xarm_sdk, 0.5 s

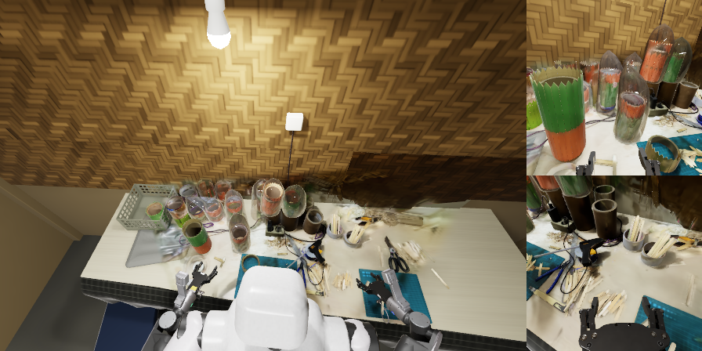R 253 -419 173, 74 33 -59, 38 -92 -4, 70. L 271 302 168, 91 -28 -30, -26 -96 10, 70. Camera -62 32 1240, 64 3 -77, 5 -100 0
right.set_servo_cartesian([253.2, -418.9, 172.9, -176.4, -53.9, 19.4])
right.set_gripper_position(850)
left.set_servo_cartesian([271.0, 301.7, 167.9, 161.2, -71.5, 2.5])
left.set_gripper_position(850)

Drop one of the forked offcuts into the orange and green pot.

left.set_servo_cartesian([338.0, 234.5, 105.2, 153.5, -52.5, 7.0])
